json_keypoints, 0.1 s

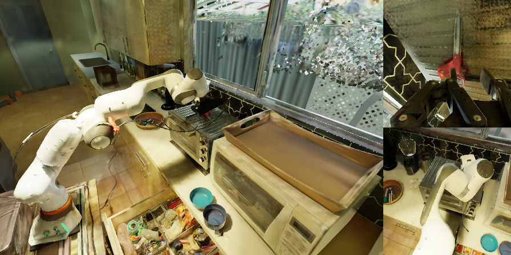R 838 51 323, 42 42 -80, -91 19 -38, 42. Camera 301 -810 822, 40 76 -52, 89 -46 0
{"arm": {"points": [787.2, -0.3, 419.1, 866.2, 44.8, 335.0, 810.2, 56.4, 311.3]}}

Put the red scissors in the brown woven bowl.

{"arm": {"points": [792.6, -3.0, 418.2, 872.9, 46.1, 337.6, 817.4, 56.8, 312.5]}}
